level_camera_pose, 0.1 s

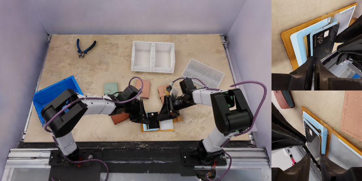R 121 923 350, -81 58 -8, 58 81 3, 16. L 56 928 333, 66 75 3, 75 -66 5, 0. Camera 959, 0 88 48, 100 0 0
R530731338419558492558581503016 L514732333566575503575434505000

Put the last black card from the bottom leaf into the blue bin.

L514733333565576503576435506000
